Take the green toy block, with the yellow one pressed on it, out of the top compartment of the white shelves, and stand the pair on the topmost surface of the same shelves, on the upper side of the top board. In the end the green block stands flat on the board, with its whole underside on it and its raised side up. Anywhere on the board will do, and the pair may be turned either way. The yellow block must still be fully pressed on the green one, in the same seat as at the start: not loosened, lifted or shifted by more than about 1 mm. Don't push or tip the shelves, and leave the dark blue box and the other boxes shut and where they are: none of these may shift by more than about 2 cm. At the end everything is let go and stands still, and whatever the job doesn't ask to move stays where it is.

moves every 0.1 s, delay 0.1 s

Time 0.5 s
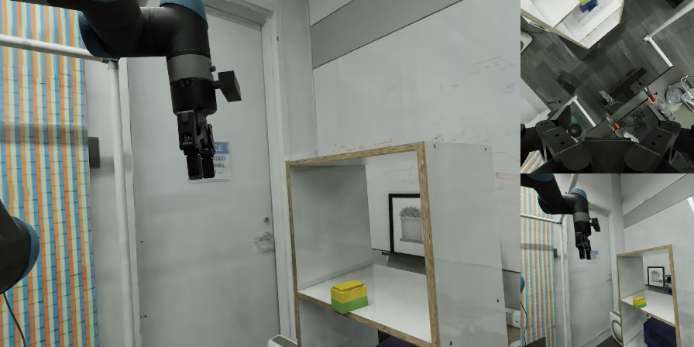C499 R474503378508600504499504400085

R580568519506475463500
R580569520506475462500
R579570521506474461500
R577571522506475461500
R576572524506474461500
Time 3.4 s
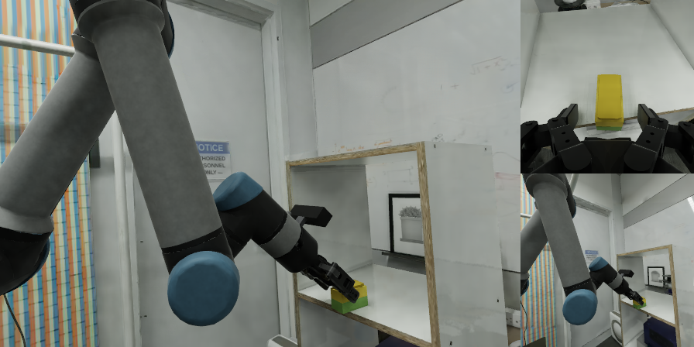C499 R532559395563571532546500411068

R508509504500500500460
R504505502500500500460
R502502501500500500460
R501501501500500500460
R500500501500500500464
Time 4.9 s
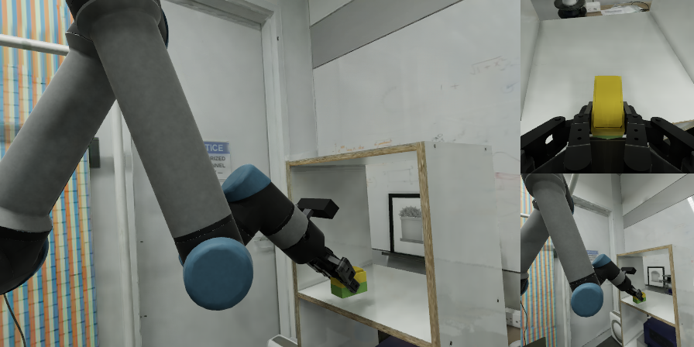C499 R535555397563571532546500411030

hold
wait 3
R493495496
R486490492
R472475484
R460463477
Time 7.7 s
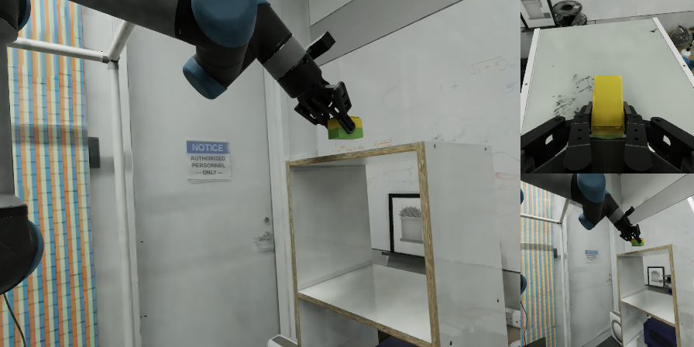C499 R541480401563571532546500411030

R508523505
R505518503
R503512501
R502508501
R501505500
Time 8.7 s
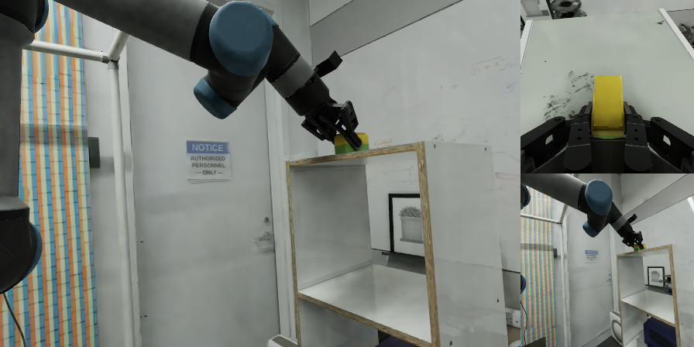C499 R543487403563571532546500411030

hold
hold
R500500500500500500530
R500500500500500500530
R499500500500500500540
R499500500500500500540
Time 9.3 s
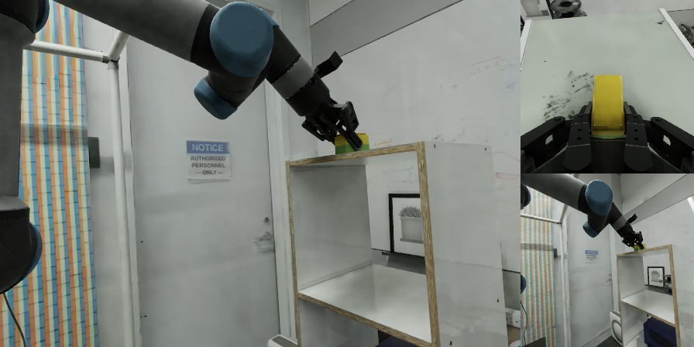C499 R543487403563571532546500411032

R494494497500500500540
R489488495500500500528
R477473489500500500520
R466461483500500500515
R460453480500500500512
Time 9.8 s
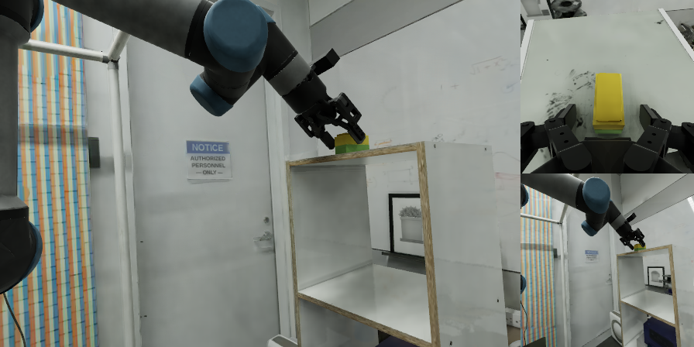C499 R541485402563571532546500411075

R456450478500500500508
R461456481
R467462483
R475471488
R482478491
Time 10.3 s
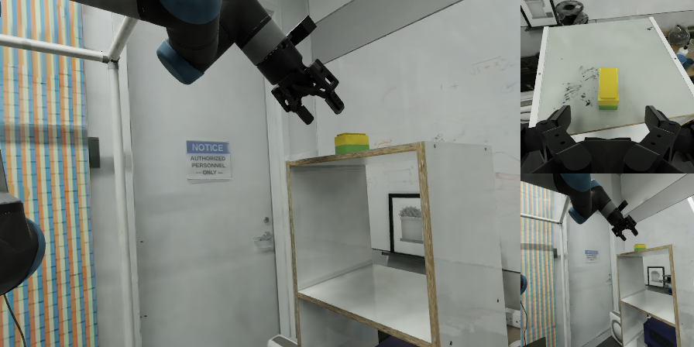C499 R530472396563571532546500411085

R488486494
R493491496
R496494497
R498496498
R498497499
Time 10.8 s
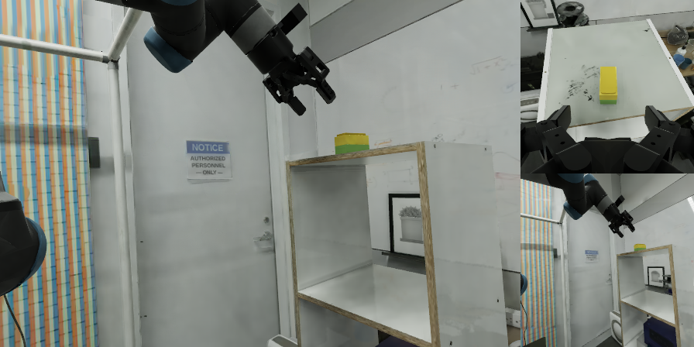C499 R526469394563571532546500411085

R499497499
hold
hold
hold
hold
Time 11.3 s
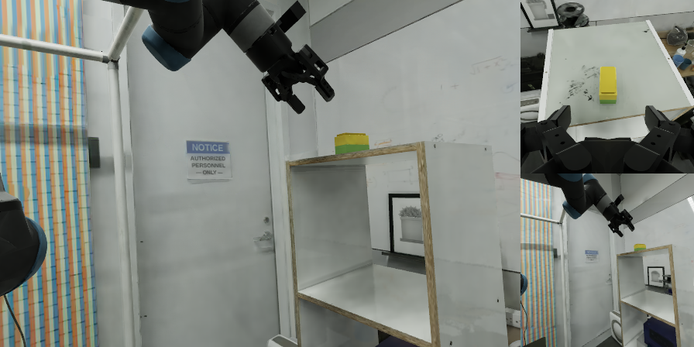C499 R526468394563571532546500411085

hold
hold
hold
hold
hold
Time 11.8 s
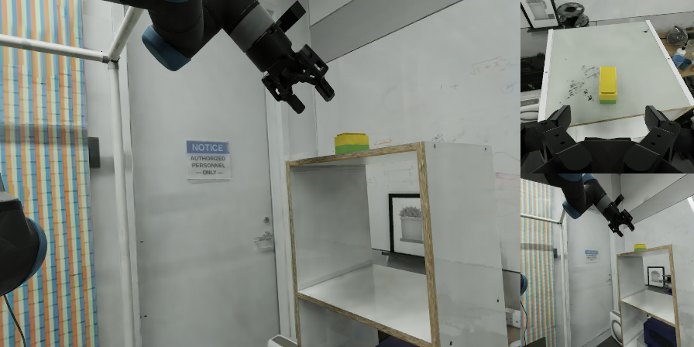C499 R526468394563571532546500411085

hold
hold
hold
hold
hold
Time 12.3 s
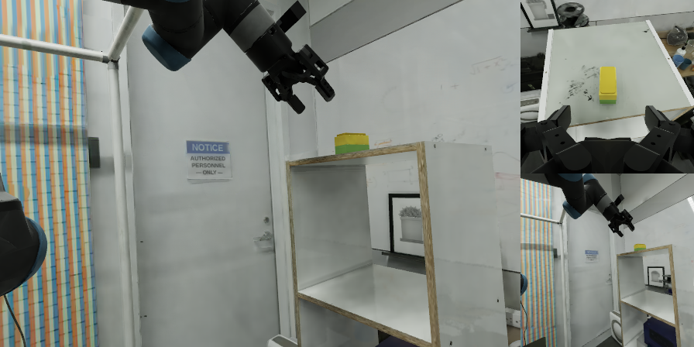C499 R526468394563571532546500411085

done
